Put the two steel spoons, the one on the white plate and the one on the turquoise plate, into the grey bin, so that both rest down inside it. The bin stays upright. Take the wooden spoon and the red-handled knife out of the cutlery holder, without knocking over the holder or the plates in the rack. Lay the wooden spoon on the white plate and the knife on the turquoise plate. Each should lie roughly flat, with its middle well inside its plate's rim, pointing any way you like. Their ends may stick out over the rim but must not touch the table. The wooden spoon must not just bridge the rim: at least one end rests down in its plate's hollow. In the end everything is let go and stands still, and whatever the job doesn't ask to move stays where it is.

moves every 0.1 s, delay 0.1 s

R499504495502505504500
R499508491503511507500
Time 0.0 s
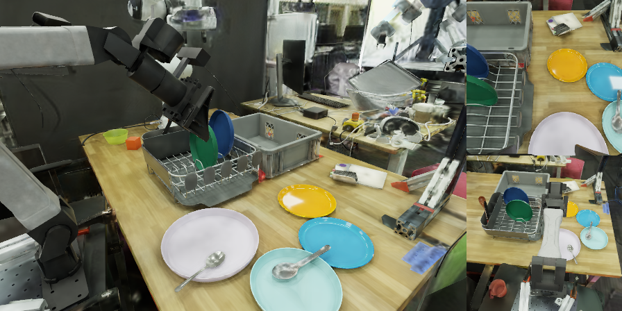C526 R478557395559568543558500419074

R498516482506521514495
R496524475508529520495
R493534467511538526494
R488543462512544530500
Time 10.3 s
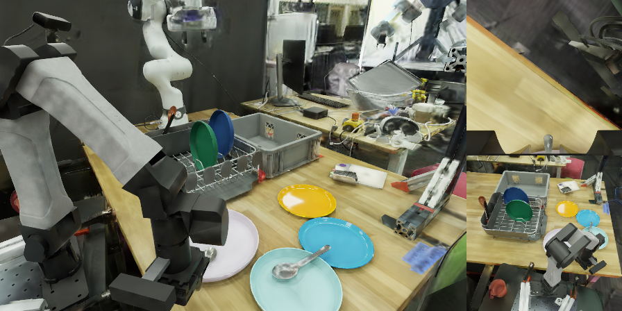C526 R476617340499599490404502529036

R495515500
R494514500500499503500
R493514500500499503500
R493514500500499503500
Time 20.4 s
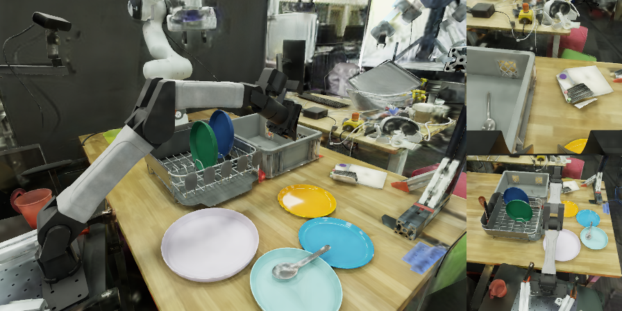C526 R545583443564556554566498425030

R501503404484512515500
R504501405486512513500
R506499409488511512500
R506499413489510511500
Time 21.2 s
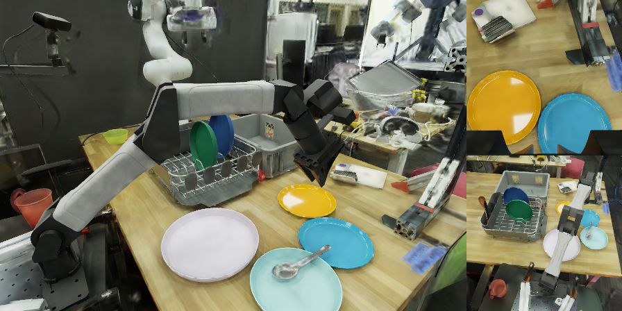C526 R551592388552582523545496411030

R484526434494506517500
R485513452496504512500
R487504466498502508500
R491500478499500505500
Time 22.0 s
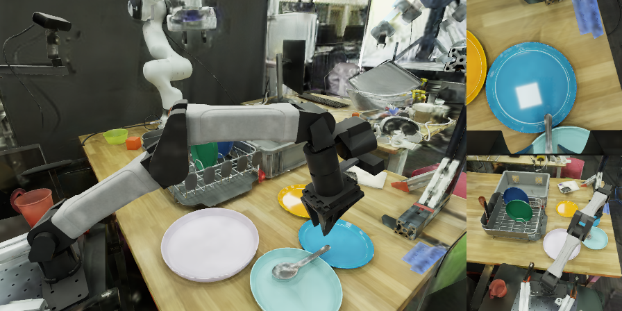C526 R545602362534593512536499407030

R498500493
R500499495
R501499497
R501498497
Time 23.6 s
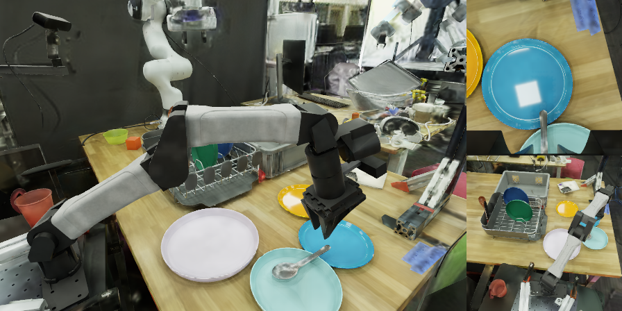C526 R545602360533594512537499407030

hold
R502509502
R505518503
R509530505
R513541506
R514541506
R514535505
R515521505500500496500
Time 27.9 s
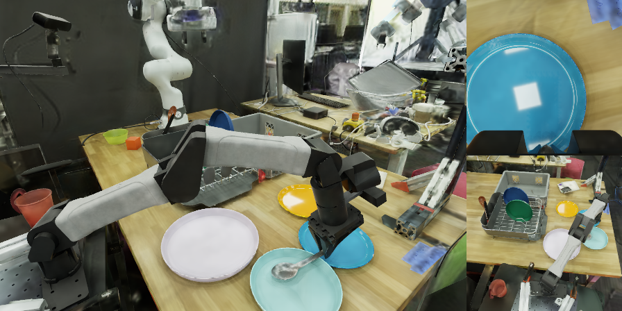C526 R549620361532594512537499407011

R525420529505496476490
R531409547507494470490
R528412567509491468490
R527418579511490468490
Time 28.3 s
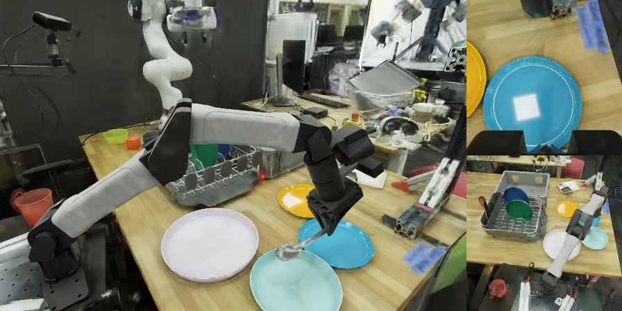C526 R553601371548586517541495409011

R518427583513489470490
R512431581514489472490
R504429576516489473490
R500421573518489472490
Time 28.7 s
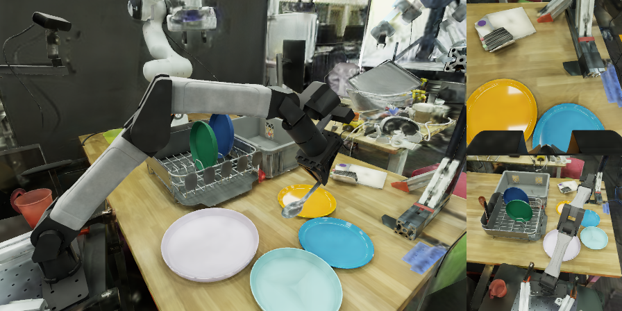C526 R554589394562573530550493414011

R494414573520489471490
R490410575521488471490
R488412579522488472490
R486417582522487473490
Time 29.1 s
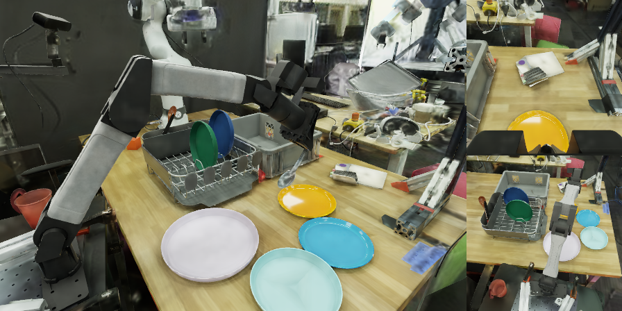C526 R549573416571553546558494419011

R486427585521488476490
R486436585520488478490
R489447587519490480490
R495456589519491481490
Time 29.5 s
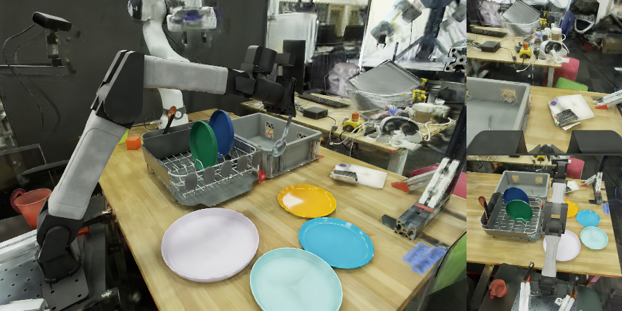C526 R542557443571530563567495426011

R497473590519493484490
R494493587517494488490
R495519569511497495490
R499534554507499498490
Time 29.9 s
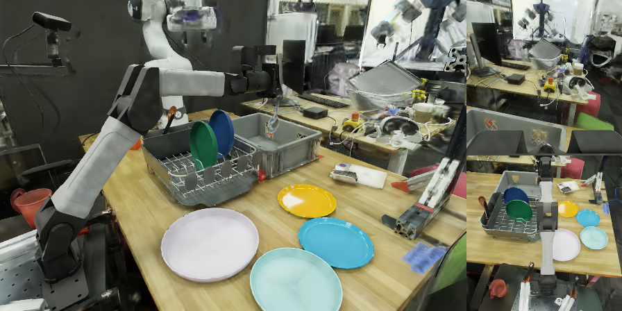C526 R536552476565506576576497435011

R507544529502501502490
R515547512499503503490
R517548502497504504490
R518546499497504503490
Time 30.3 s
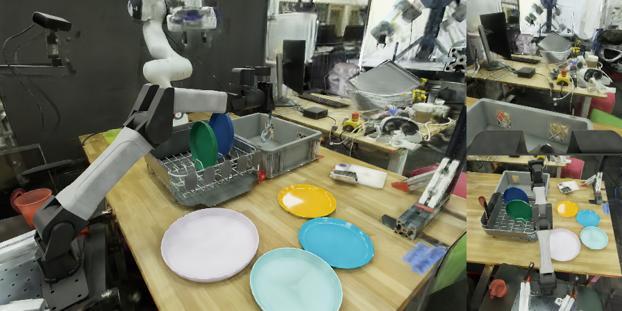C526 R535569484563513576577499436011

R517544498497503503490
R516543497496503503490
R515538496497503503490
R515534495497503503490
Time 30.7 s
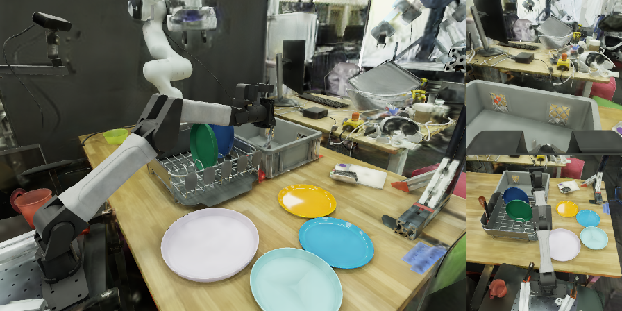C526 R536582485563519575577499436011

R514527494497503502490
R514523493498503502490
R513520492498503502490
R513518491498503502490
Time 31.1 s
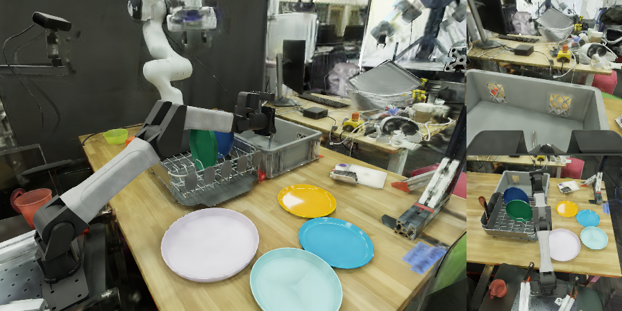C526 R536589485563522575577499436011

R512515492498503502490
R512512492498503501490
R511511493499503501490
R511510493499503501490
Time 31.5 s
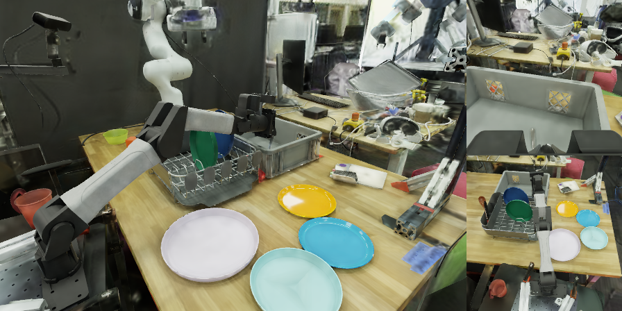C526 R536591485563523575577500436011

R511510493499503501490
R512510493499503501490
R510509493499503501490
R507508494
R503504496
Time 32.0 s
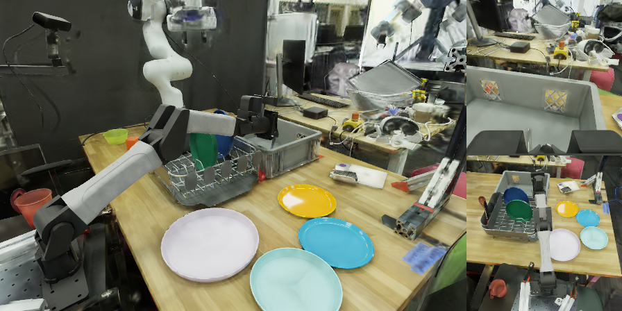C526 R539593483564523573575500434011

hold
R498498503
R498498503
R498498503
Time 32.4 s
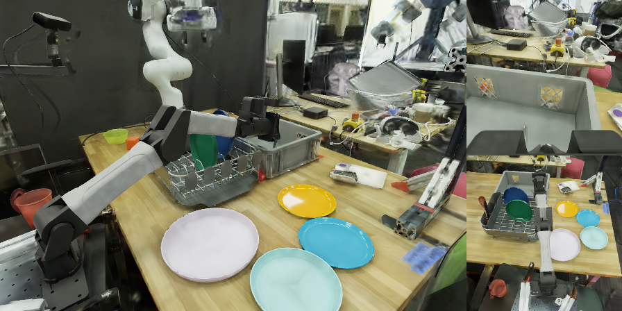C526 R540594482565524572574500433011

R498499503
R498500502
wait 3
R500501500500500500520
R500501500500500500520
R500501500500500500518
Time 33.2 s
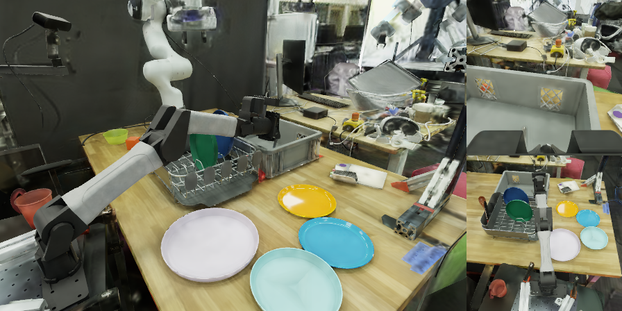C526 R540593482565524572574500433022

hold
hold
hold
hold
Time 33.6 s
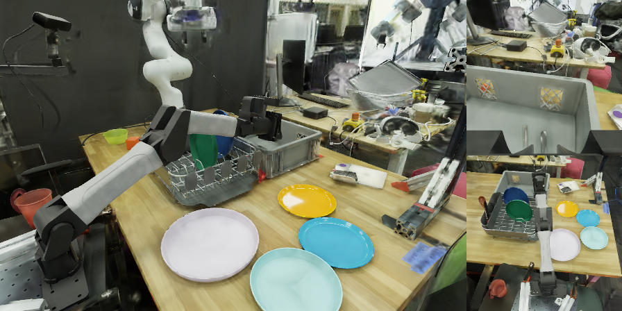C526 R540593482565524572574500433029

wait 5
R500489499501500499500
R500478499502500498500
R498458496503500496500
R495439494505500495500
R483416490504499496500
R473389487504499495500
R456377485505498495500
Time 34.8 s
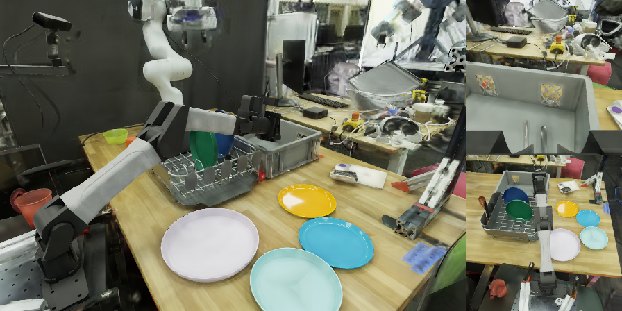C526 R538591480564527572574500433029

R441379486505497495500
R422409491504495496508
R411441497504494497508
R406472500503493498511
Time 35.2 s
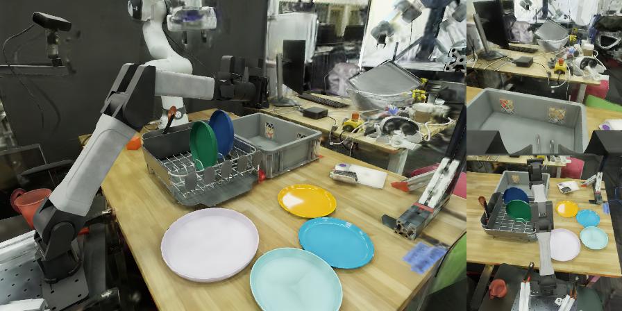C526 R522560476564521574576499435036

R409484501505494498505
R413481500507495496511
R416468498511497494507
R418455498514497492511
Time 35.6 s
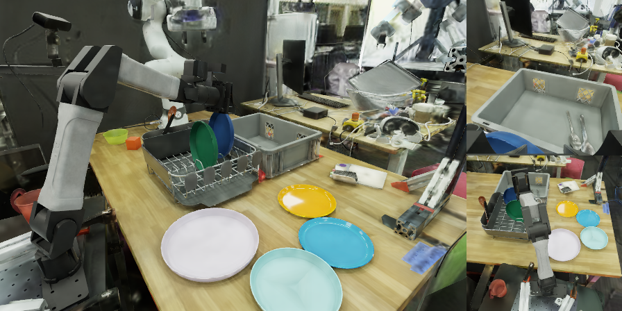C526 R491566477556527579582499442049

R418449498516498492506
R418454500517498493510
R419464501516498494505
R423480507514499496507
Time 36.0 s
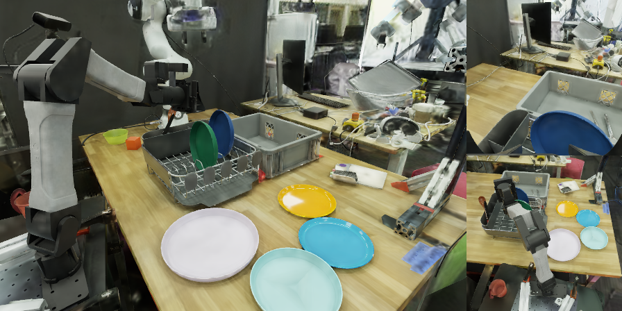C526 R463562478551518584585499448061

R428493512512500497500
R443501518511501498500
R457511523509503499500
R474521521506504500500
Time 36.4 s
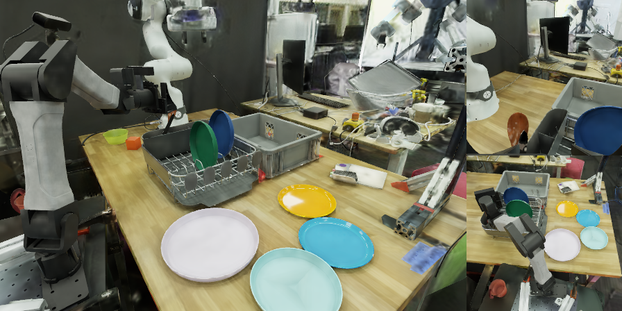C526 R437562484547509588588500453065

R483519518504504500500
R489500514506503500500
R490483514510502500500
R491477512510501500500
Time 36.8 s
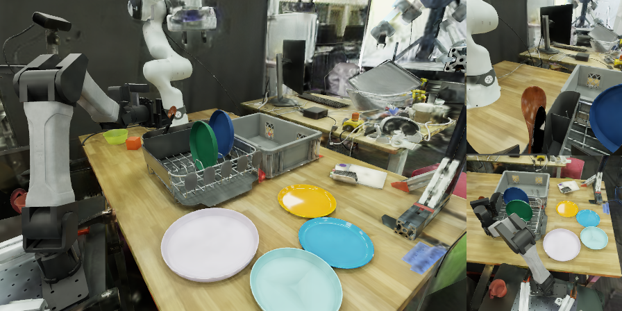C526 R432576489549512586587498450065

R491480511509500500500
R492485507506500500500
R494487505505500500500
R494487504505500500500
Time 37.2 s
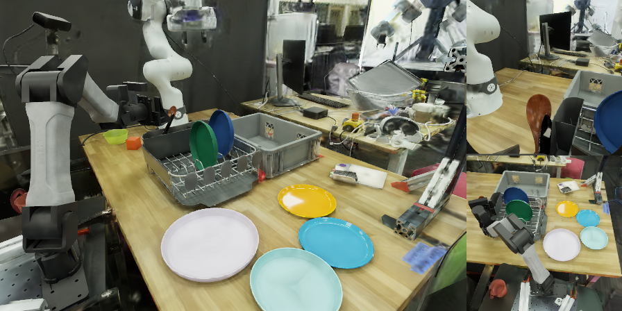C526 R431574491550509586587500450065

R495486504505499500500
R494486504505499500500
R494487504504499500500
R495488503504499500500
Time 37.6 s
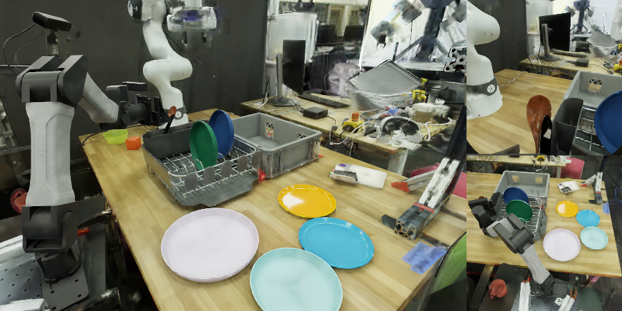C526 R430574491550508586587501450065

R497490502
R499494500
R500496500
R501497499
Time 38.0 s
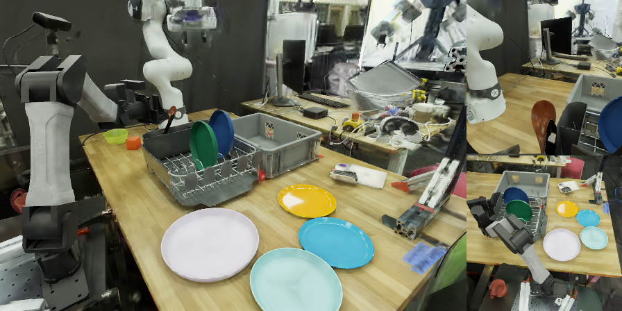C526 R429571492549506587587502451065

R501498499
R500498499
R501498499
R501498499
R500498499
R500498499
R500498499
R500498500
R501498500
R500498500
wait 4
R505499508
R510499517500498500500
R516501528500497500500
R519514534497495500500
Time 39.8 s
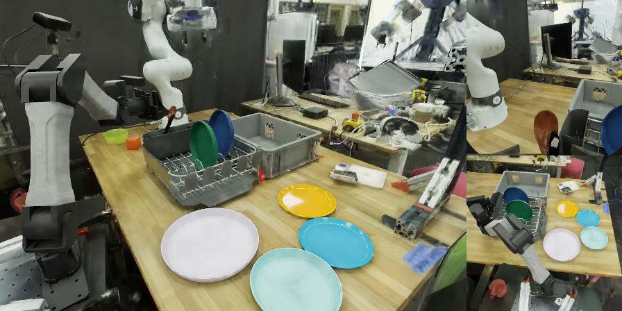C526 R429563496549499587587506451065

R521532531492495500500
R518543527489495500500
R511542521489495500500
R507536518490496500500
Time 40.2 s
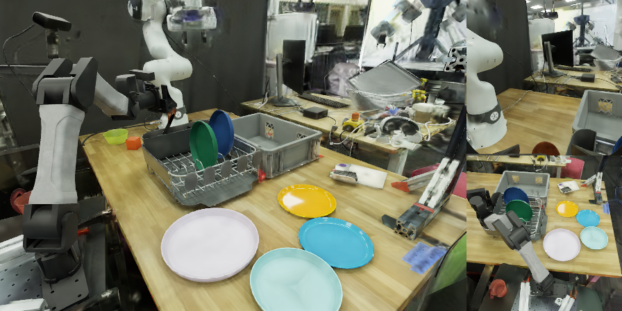C526 R436563504548498588587507452065

R505531514491496500500
R506529511492497500500
R506531507492497500500
R506533505492498500500
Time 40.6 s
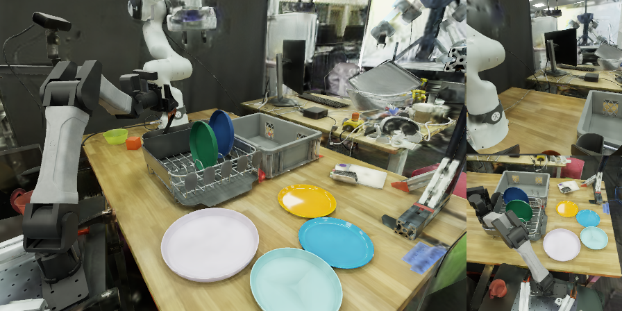C526 R436563508547498588588506454065

R505535503491498500500
R505534503491498500500
R505532503492498500500
R505532503492498500500
